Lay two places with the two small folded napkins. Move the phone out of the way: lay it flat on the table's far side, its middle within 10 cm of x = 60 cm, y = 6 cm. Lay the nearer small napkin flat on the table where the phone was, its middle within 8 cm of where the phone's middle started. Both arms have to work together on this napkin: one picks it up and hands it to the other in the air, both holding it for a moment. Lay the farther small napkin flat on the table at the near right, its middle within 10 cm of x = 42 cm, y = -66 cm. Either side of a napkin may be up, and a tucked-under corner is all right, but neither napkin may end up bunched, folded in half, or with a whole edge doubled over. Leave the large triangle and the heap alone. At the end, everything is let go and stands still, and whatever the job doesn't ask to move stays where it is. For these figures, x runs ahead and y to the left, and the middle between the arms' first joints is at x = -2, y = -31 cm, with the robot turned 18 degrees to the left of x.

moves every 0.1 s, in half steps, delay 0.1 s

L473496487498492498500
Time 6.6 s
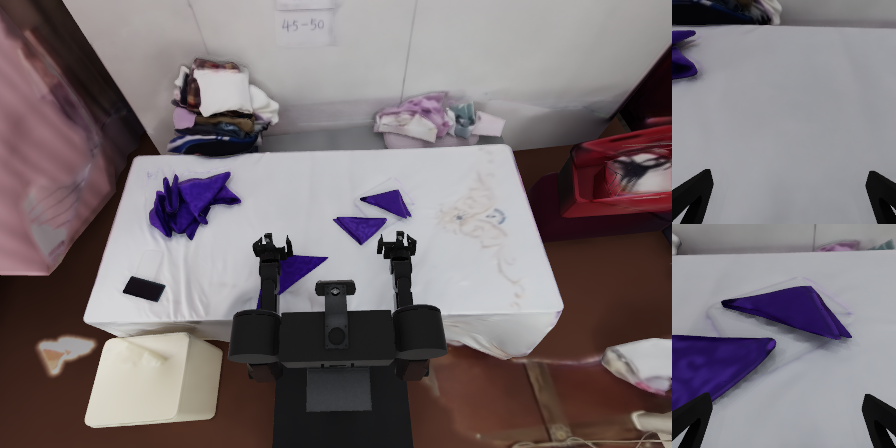C562 R549819398498538593600502501099e562815278 L431818396495538592600500506099e427815276

L447488474496484496500
L430480465496480496500
L451480474498488500500
L452480476498488500500
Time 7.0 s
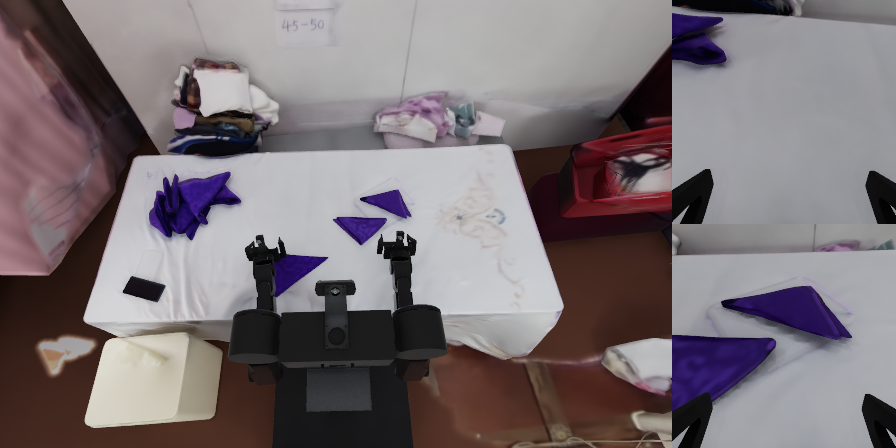C562 R549819398498538593600502501099e562815278 L423818392487542590599497516099e427815273

L439480471498484498500
L424476463498480498500
L447482472498486500500
L450480476500488500500
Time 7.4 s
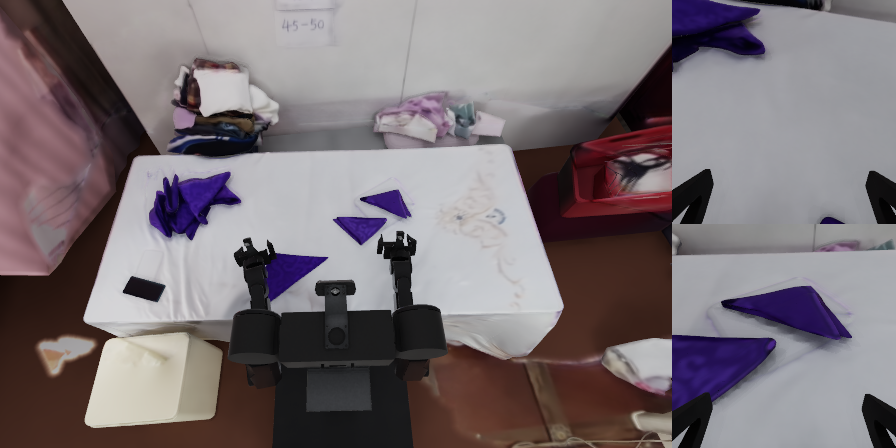C562 R549819398498538593600502501099e562815278 L412816387478546586596495527099e426814271

L441480471498484498500
L424478463496480500500
L449480474498488500500
L450480476500488500500
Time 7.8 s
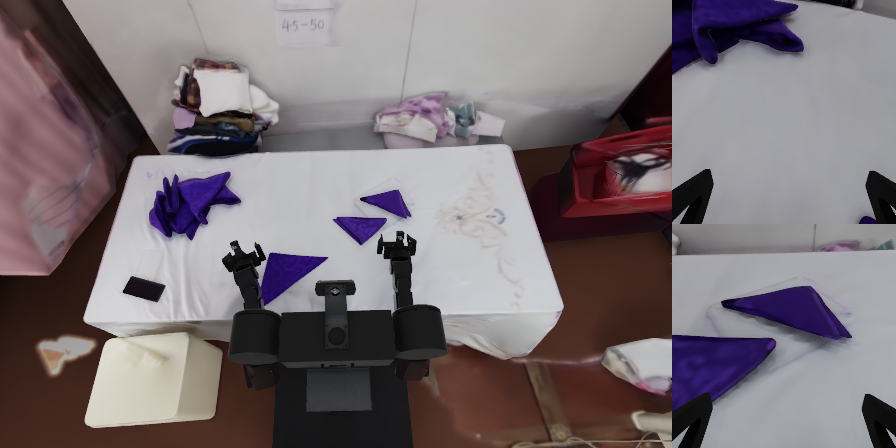C562 R549819398498538593600502501099e562815278 L401814382470549582592493538099e424814269

L439484471496484498500
L424480465496480500500
L446480478500486502500
L450482478500488500500
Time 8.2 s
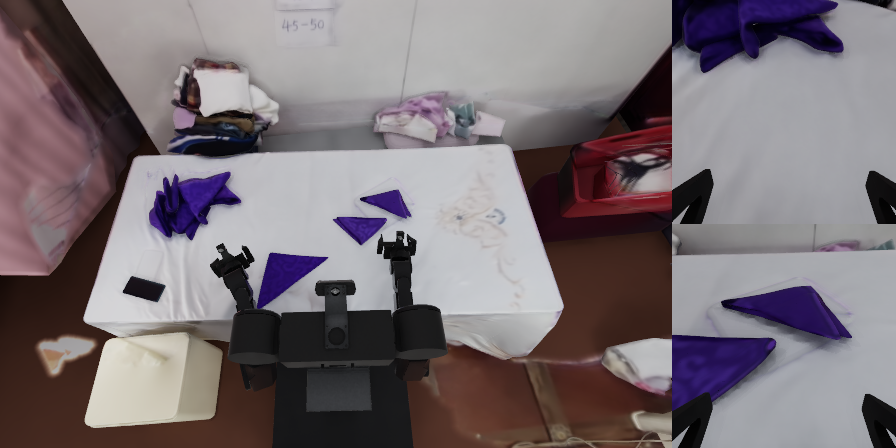C562 R549819398498538593600502501099e562815278 L390813377462553576587493548099e422813268

L441486475496484498500
L419480468496480500500
L446484481500488502500
L445488485500486500500
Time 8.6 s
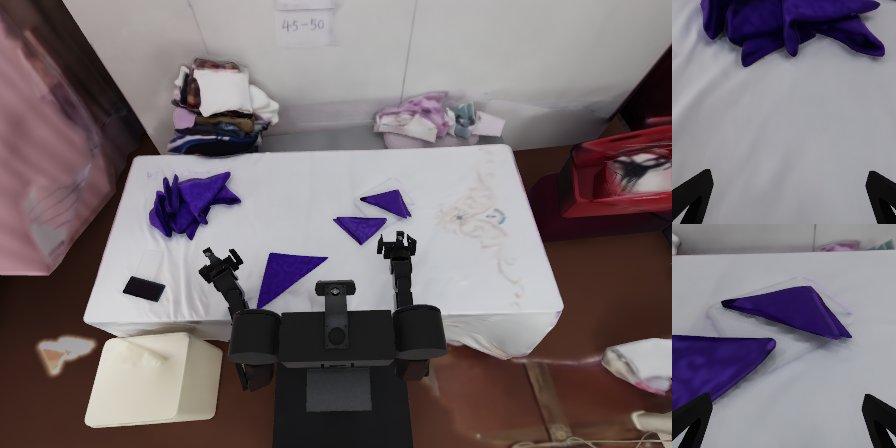C562 R549819398498538593600502501099e562815278 L379812371456557570582493557099e419812268

L438494481496482498500
L418494474494480497500
L442494483496488500500
L444498483498486500500
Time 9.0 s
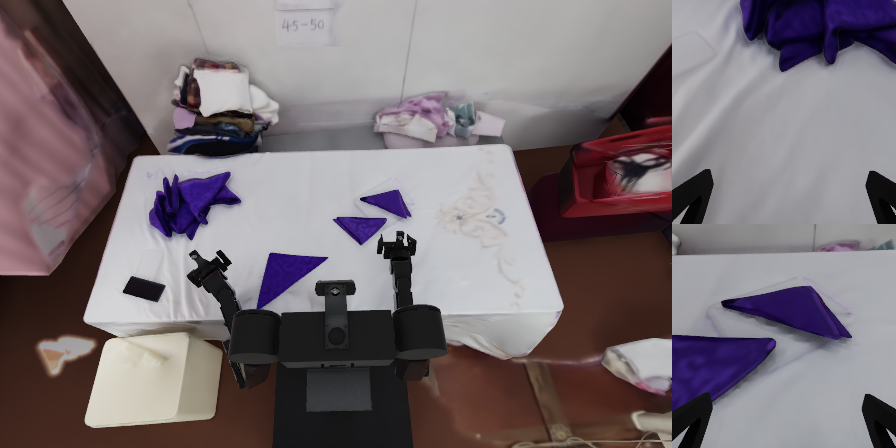C562 R549819398498538593600502501099e562815278 L369811367450560563575493566099e416811269

L436504480496482498500
L420504476495480495500
L441498485496486500500
L443502485496486500500
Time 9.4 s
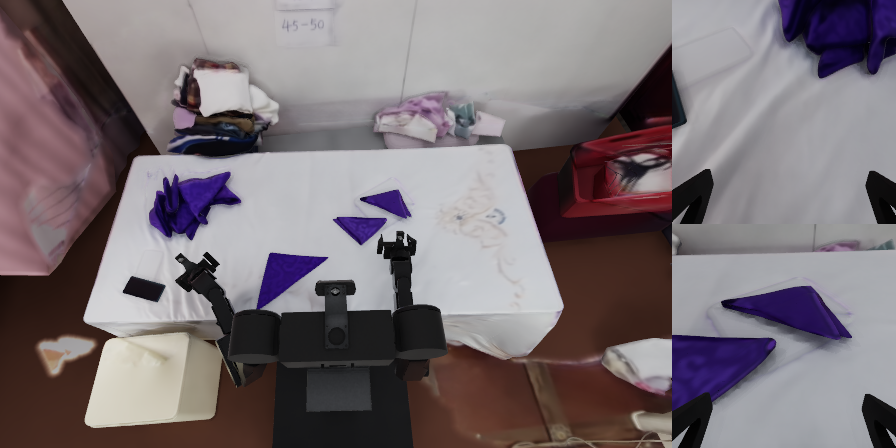C562 R549819398498538593600502501099e562815278 L357812363445563555567493574099e413810270

L436510480495484495500
L416508474494480497500
L440500483496486500500
L445508485496486498500
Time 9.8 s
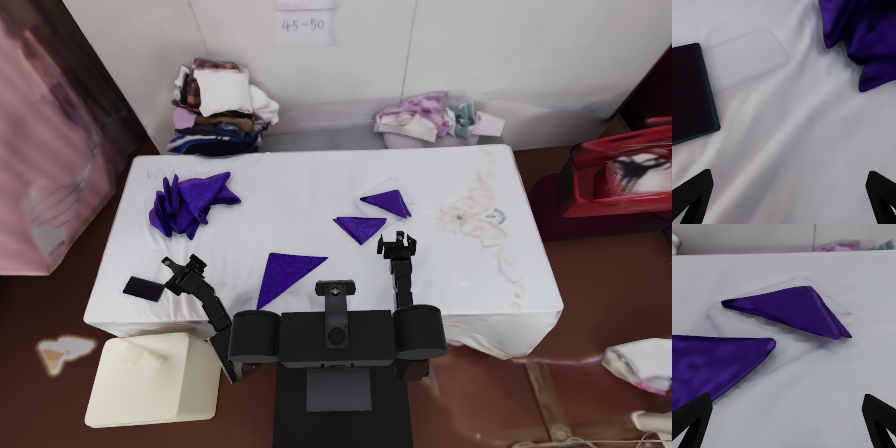C562 R549819398498538593600502501099e562815278 L346814359442566547558494581099e408809273

L436512482495482495500
L418512476492480497500
L439502485496486500500
L444508483494486497500
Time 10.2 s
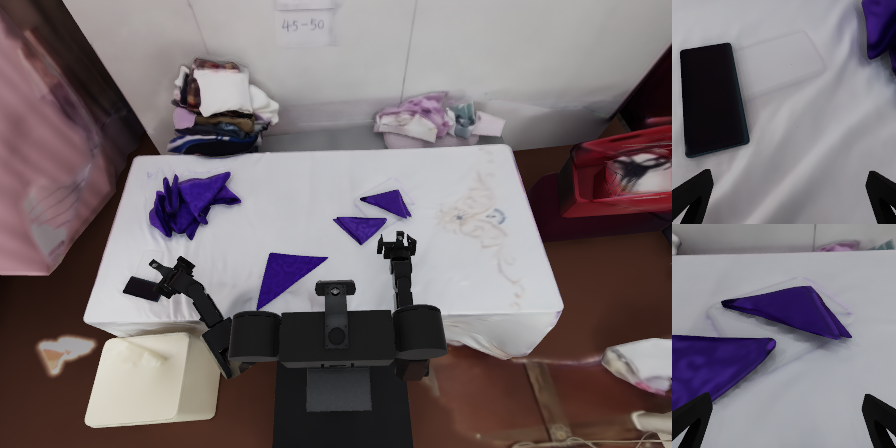C562 R549819398498538593600502501099e562815278 L335816356439569539549495587099e404807276

L434510480494482497500
L422510477494480497500
L442506481496486498500
L454508484496488498500
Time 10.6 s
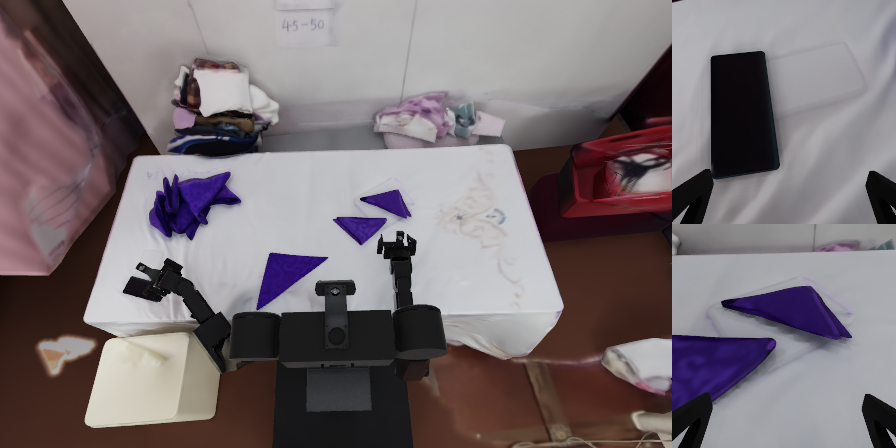C562 R549819398498538593600502501099e562815278 L324819353437572530540497592099e399804280

L457508485496488498500
L455502487496490500500
L461498487496492500500
L469500488498492500500
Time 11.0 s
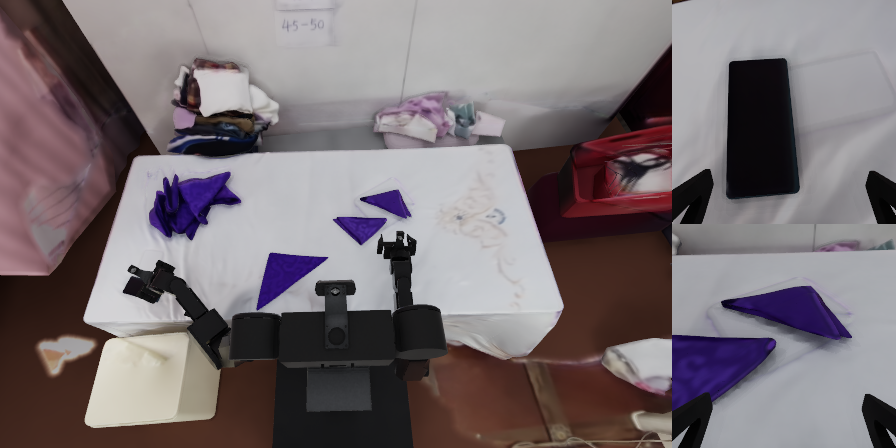C562 R549819398498538593600502501099e562815278 L318821351437574524534498594099e396802282

L473500493498494500500
L477500493498494500500
L475496491
L477496493500496502500
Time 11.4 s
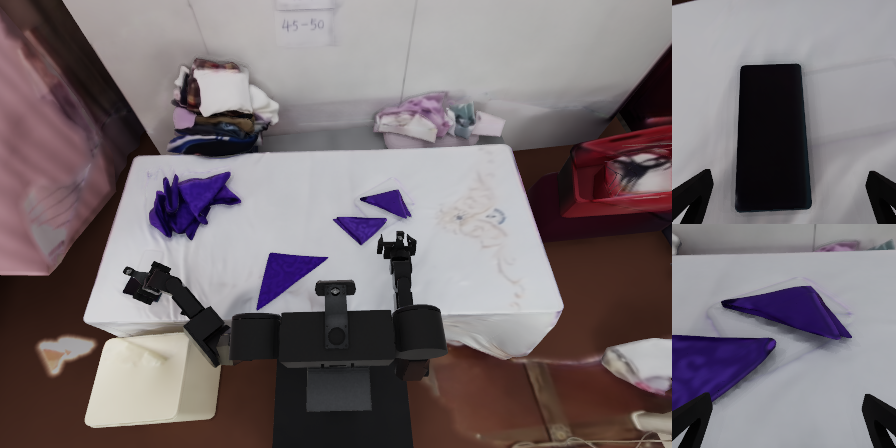C562 R549819398498538593600502501099e562815278 L314822350437575520530499595099e394801284

L477496491500494500500
L482496496
L486494498
L490494497
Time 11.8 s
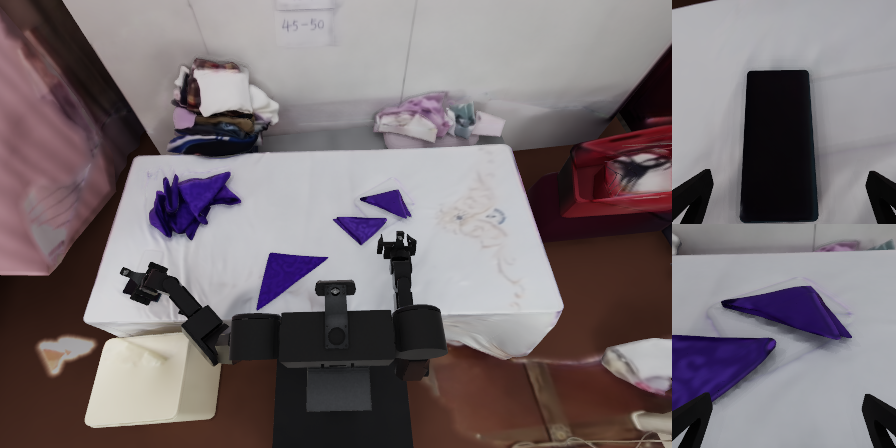C562 R549819398498538593600502501099e562815278 L312822349437575519528500596099e393800284

L492494497
L492494499
L492492499
L494494499
L496496500
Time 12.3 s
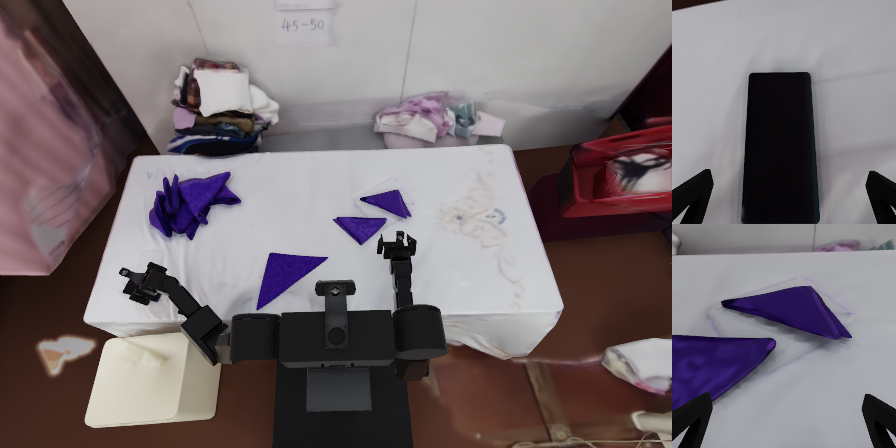C562 R549819398498538593600502501099e562815278 L311822349437575519528500596099e393800285

hold
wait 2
L480516502
L464528502498498502500
L462536498498496498500
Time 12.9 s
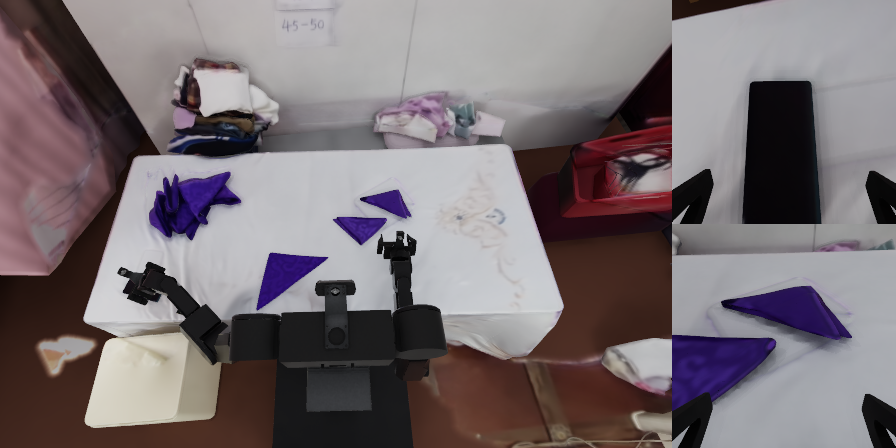C562 R549819398498538593600502501099e562815278 L308822349435574518527500596099e392799285

L470534498
L484524496498498496500
L492522497
L494520501
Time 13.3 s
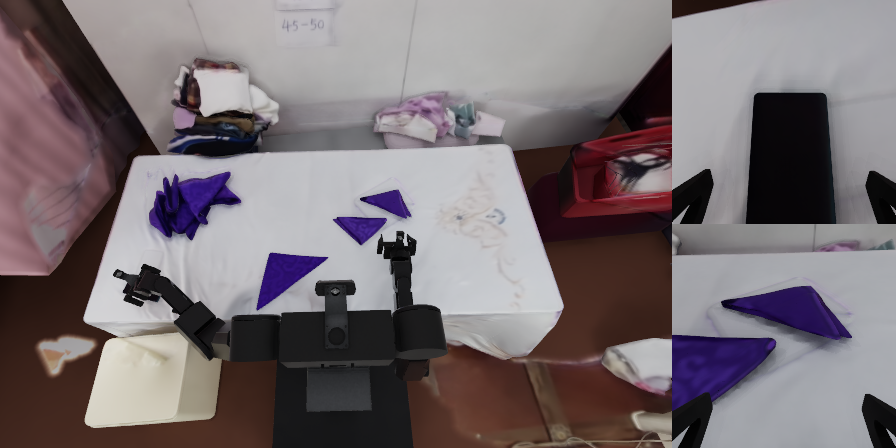C562 R549819398498538593600502501099e562815278 L302827349435574517526501597099e389797288

L496522502
L496520500
L496516502
L496516502
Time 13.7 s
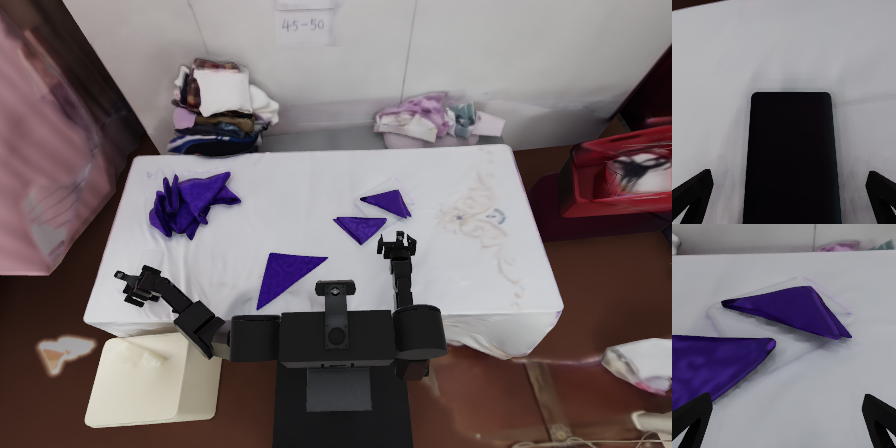C562 R549819398498538593600502501099e562815278 L301831349435574517526501597099e389797289

L496516502
L496514500
L500508500
hold
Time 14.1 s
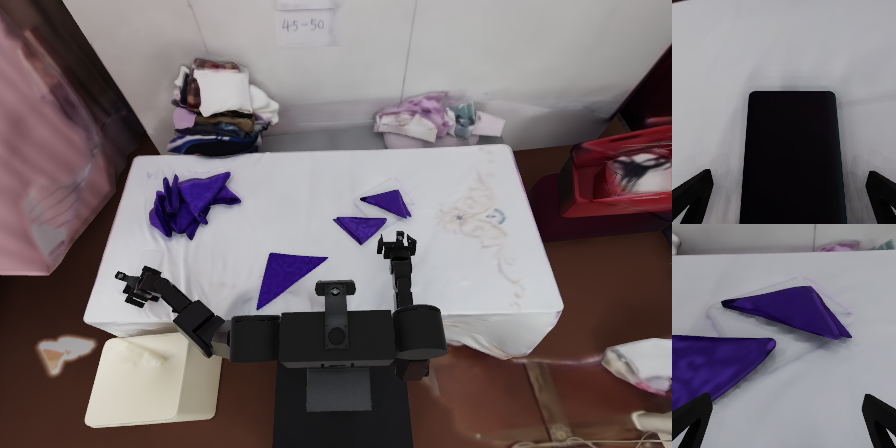C562 R549819398498538593600502501099e562815278 L300833349435574517526501597099e388797290

hold
hold
L502506502
L502512502500498500500
L504516500
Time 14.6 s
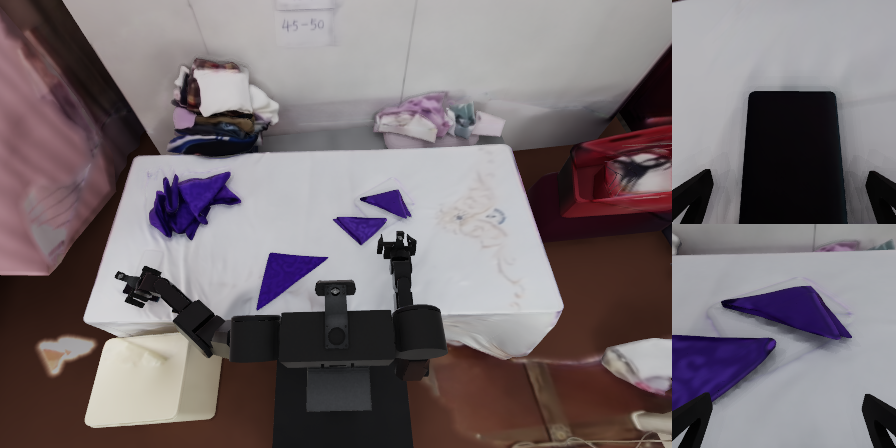C562 R549819398498538593600502501099e562815278 L300833349435574517526501597099e388797290

L506518501
L506520501
L506520501
L508522501
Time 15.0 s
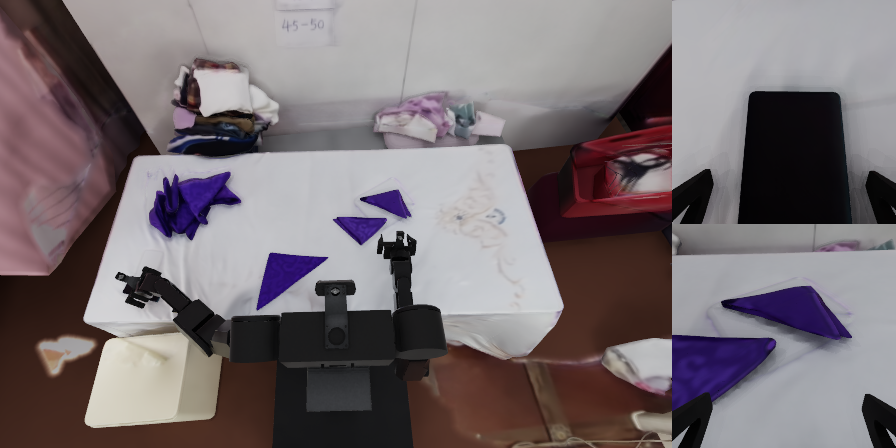C562 R549819398498538593600502501099e562815278 L299835349434574516525501597099e388797291

L510522501
L512524501
L512526503
L512528503
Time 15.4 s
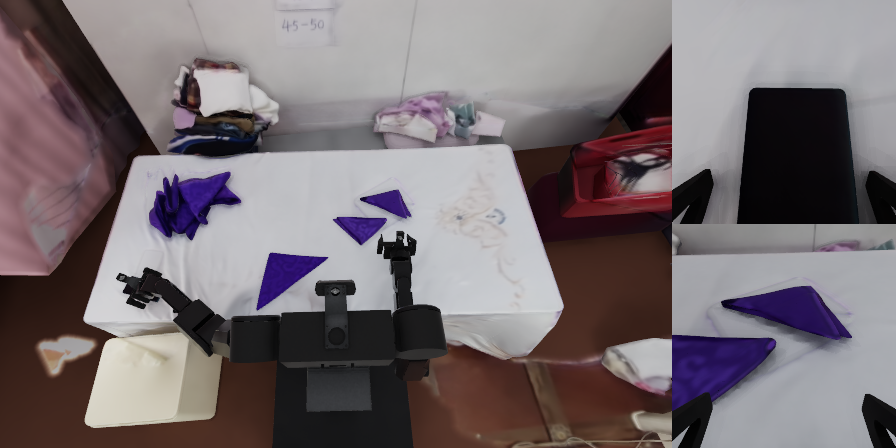C562 R549819398498538593600502501099e562815278 L299837349434573516525501597099e388797291

L500500500500500500500
L500500500
hold
hold
L502502500500502498481
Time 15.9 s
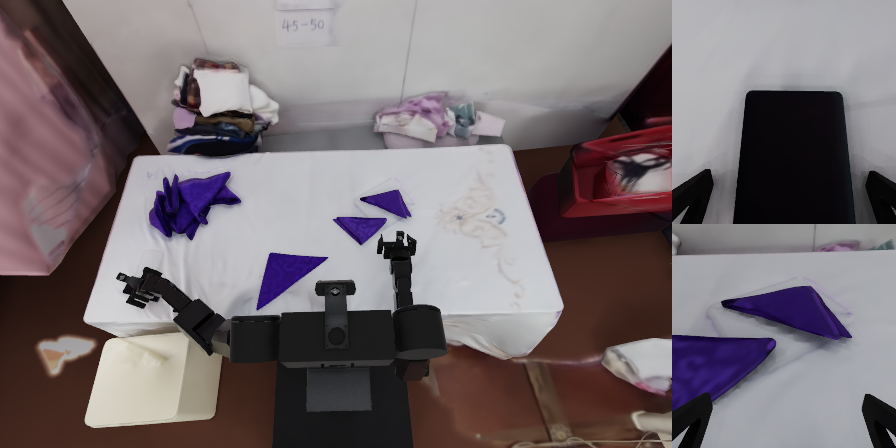C562 R549819398498538593600502501099e562815278 L299837349433573516525501597099e388796291

L502504500498502496481
L500502498498500496471
L500502498498500498482
L500502498500500500490
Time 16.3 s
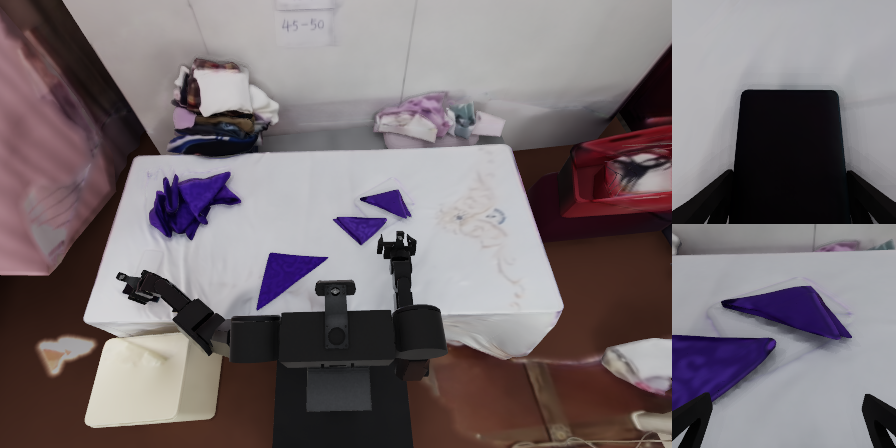C562 R549819398498538593600502501099e562815278 L299837350435574517526500597072e388796291

L502502500500500500489
L502504500498500498489
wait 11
R494502515490494499489 L513474506500504500490
R488504531480490496489 L525446511500506500490
R494492538486492496494 L520442516503508506490
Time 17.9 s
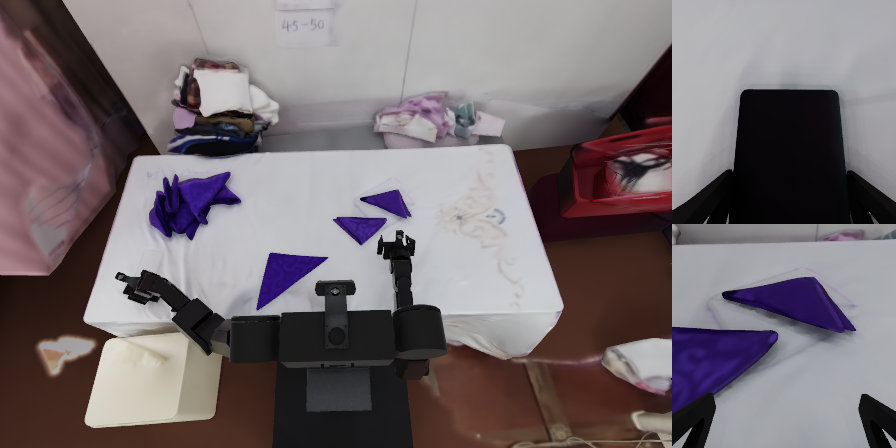C562 R549820399497544590600502503091e563815280 L301836349438577516525501597072e388796291

R492498535486490496488 L525432529505510511490
R486512531478488495488 L536426535505512509490
R488510531482490496493 L532424534507512511490
R490498535486492496488 L544442537505512511490
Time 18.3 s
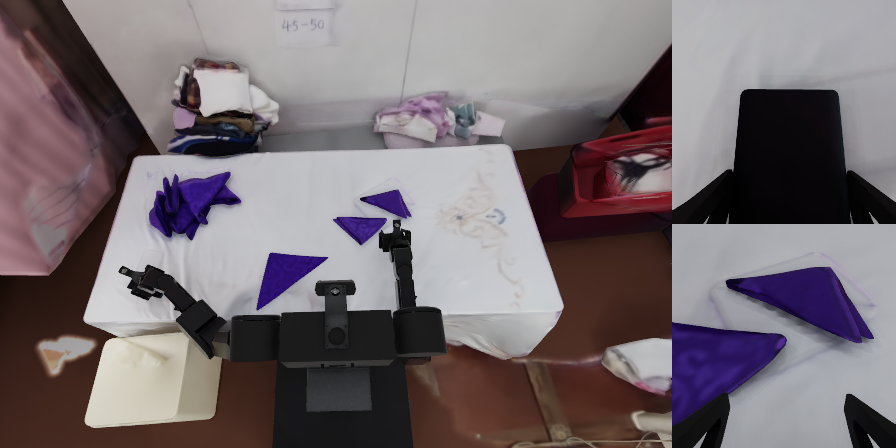C562 R547820405492554583600500509075e565815291 L307829353440578519530500595072e390798289

R491508529482490496488 L554458539505514511490
R488508533482490496494 L567466546505516507490
R495506522488494497500 L545470531505510507490
R493508521488492497489 L540464533507510509490
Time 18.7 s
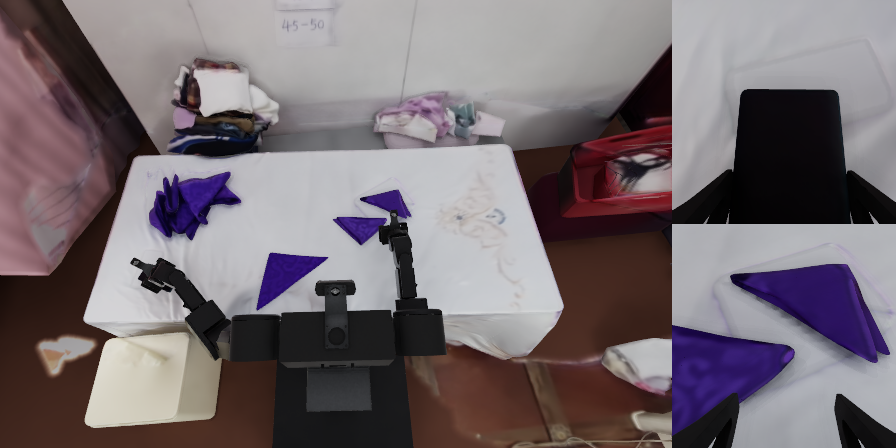C562 R545820410489563577599500515063e567813301 L318826359442578523537501593072e394801289

R491516521482490496488 L548462534505512509490
R494514532482492496494 L563462544505516509490
R495506524490494497500 L549472532505512507490
R496522518490494499500 L545470529505510507490
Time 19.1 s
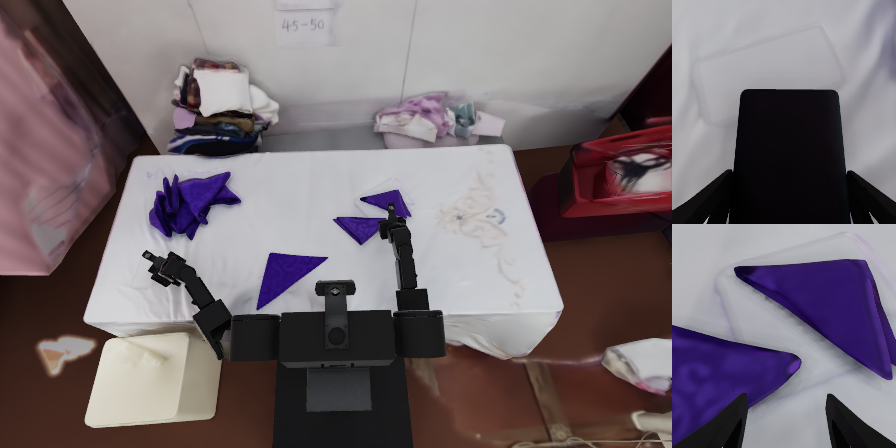C562 R543821415486571569598499520051e568811308 L328824365443577528544501590072e397803290

R496536516488494499500 L551466532505512507490
R496542520486496496500 L565462544507516507490
R496526516490496497500 L549470532507512507490
R499514508494498497500 L547470532507510507490
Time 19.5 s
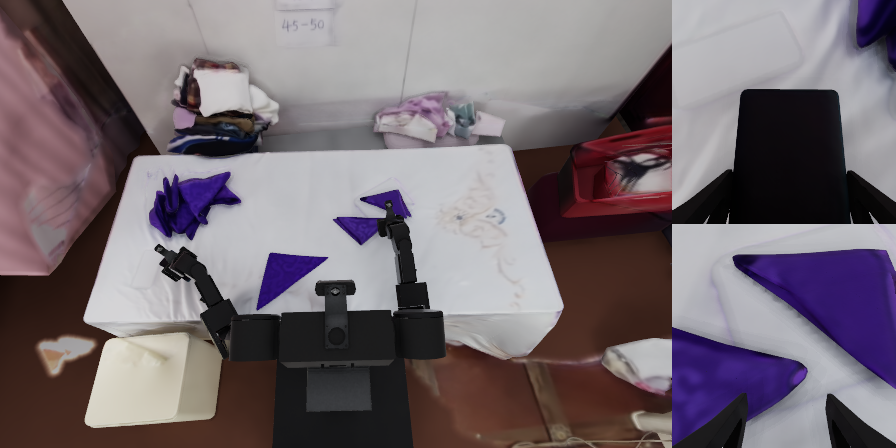C562 R542826418484575564597500523051e568810312 L338823371444577531550501587072e401805290

R502508502 L552466534505512507490
R500504502 L567462544507516505490
L551468532507510505490
L546464534509510505490
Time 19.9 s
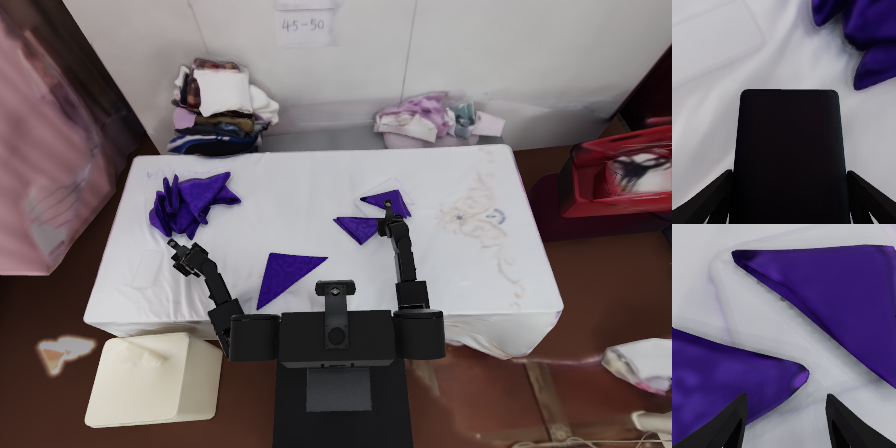C562 R542827418484576563597500524051e568809313 L348822375447577534556502583072e404807292

L554460541507512505490
L565456550509514505490
L551462542512510503490
L546466536509510505490
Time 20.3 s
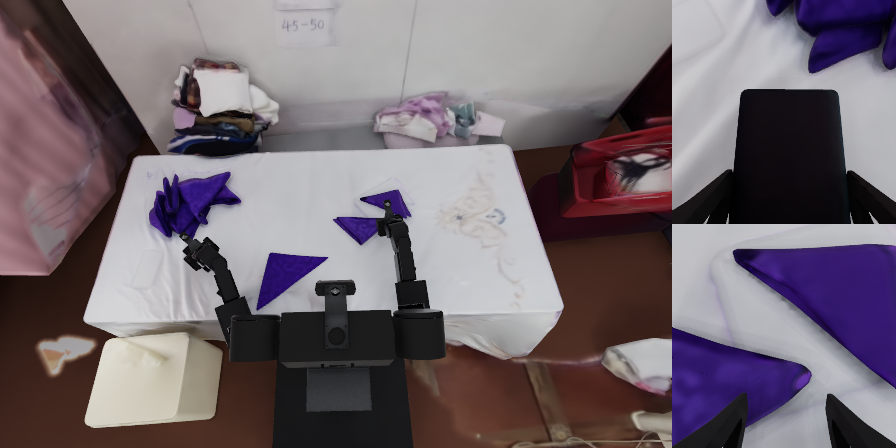C562 R541827418484576563597500524051e568809314 L359821381450578538561501579072e408808294

L554466539507512505490
L567460550509514505490
L550464540510510503490
L546466538510510503490
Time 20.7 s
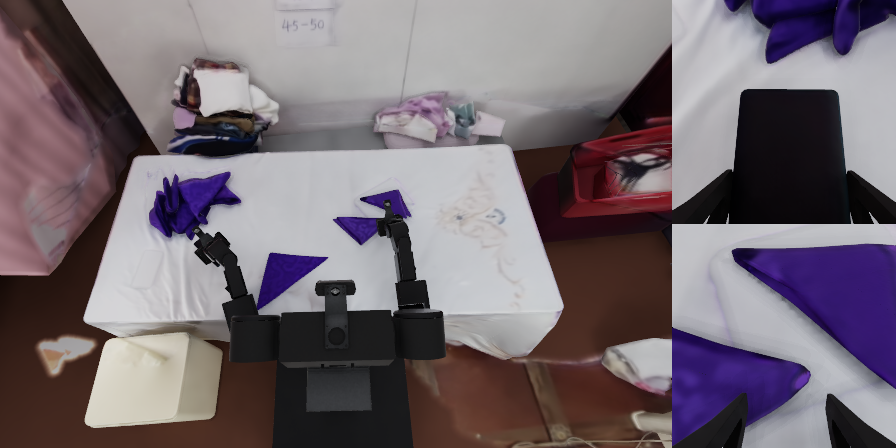C562 R542828418485576563597500524051e568809314 L369820388452577541567502574072e411809298

L552468540509512505490
L567466550510514503490
L552470538508510501490
L544468537510510503490
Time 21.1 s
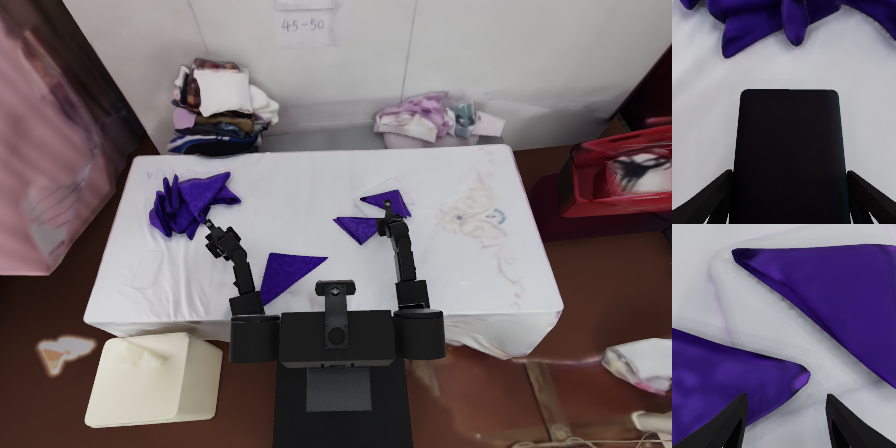C562 R542828418485576563597500524051e568809314 L379820394455577545572501570072e415810302

L545470542509512505490
L564474552508516503490
L550480538506512501490
L542482537506510501490
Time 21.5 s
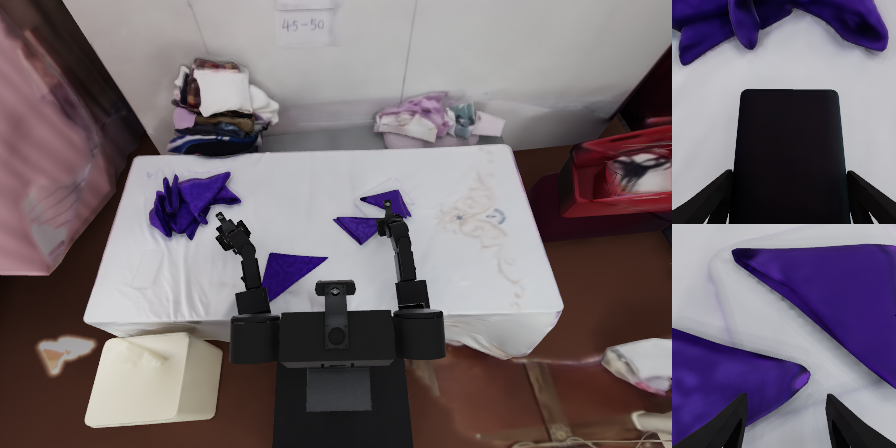C562 R542828418485576563597500524051e568809314 L389818401458576550577501564072e418810306

L547484542506512503490
L560482551506516503490
L550482538506512501490
L542486537506510501490
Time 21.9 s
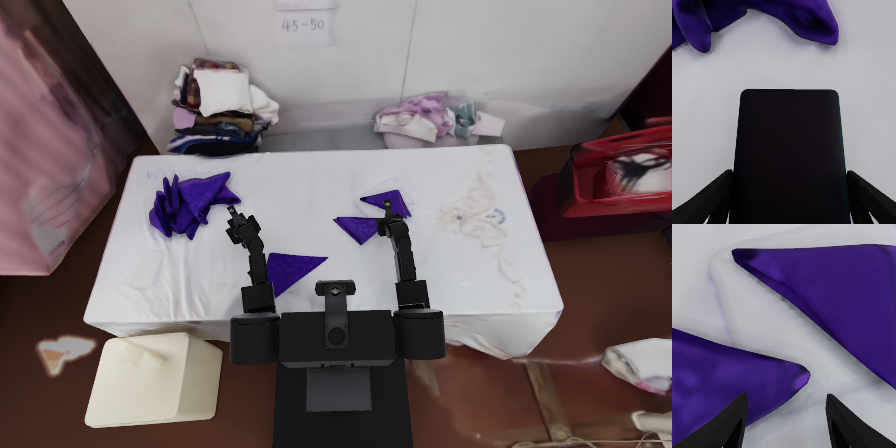C562 R542827418485576563597500524051e568809314 L398819408463576553582501557072e421809310

L547488544506512503490
L560486555506514501490
L548482540506510501490
L542486537506510501490
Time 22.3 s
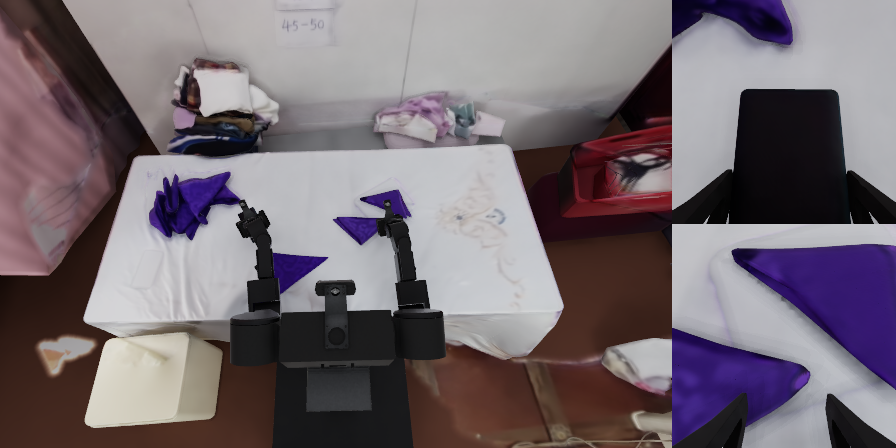C562 R542827418485576563597500524051e568809314 L407820415467576556586500551072e425808315

L547488544506512501490
L560490555504514500490
L547484542506512501490
L544488539504512498490
